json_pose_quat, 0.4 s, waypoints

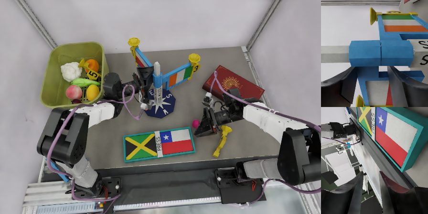R 179 -136 126, -5 89 -45, 2 -45 -89, 30. L 428 34 224, 30 -95 -2, -1 1 -100, 54. Camera -33 32 816, 45 -3 -89, -7 -100 -1
{"right": {"position": [0.179, -0.136, 0.126], "rotation": [0.523, -0.852, -0.023, 0.016], "gripper": 0.030}, "left": {"position": [0.428, 0.034, 0.224], "rotation": [0.104, -0.113, 0.704, -0.694], "gripper": 0.054}}

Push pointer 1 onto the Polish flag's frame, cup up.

{"right": {"rotation": [0.524, -0.852, -0.023, 0.016]}, "left": {"position": [0.418, 0.068, 0.222], "rotation": [0.085, -0.137, 0.700, -0.695]}}
